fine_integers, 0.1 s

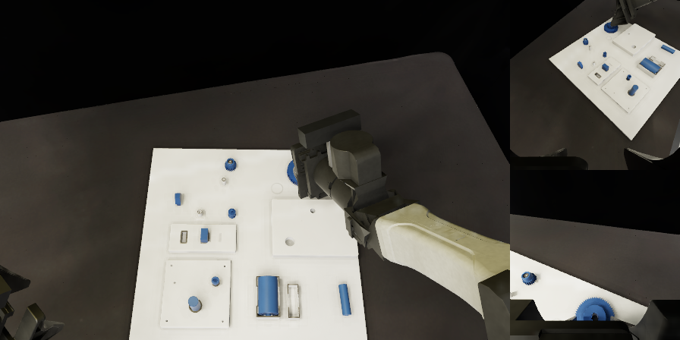R 463 -182 47, 83 12 -55, 15 -99 0, 44. L 298 252 170, 38 -62 -69, -86 -52 0, 74. Camera 141 20 744, 44 -14 -89, -25 -97 3
46269,-18232,4729,-26954,-2013,-14594,4428,29822,25223,16959,22412,-12607,9657,7400

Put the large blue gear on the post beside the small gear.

46689,-18236,4397,-26894,-2022,-14649,4454,29831,25217,16983,22402,-12619,9669,7400
